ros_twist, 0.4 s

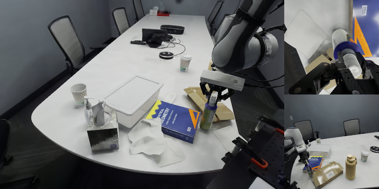R 383 -27 177, 0 -6 -100, 93 36 -2, 27. Camera 142 573 606, 63 -53 -57, -63 -77 2

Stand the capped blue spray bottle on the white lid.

twist: {linear: {x: 0.026, y: 0.016, z: 0.235}, angular: {x: 0.00, y: 0.02, z: 0.00}}
gripper: {position: 0.000}
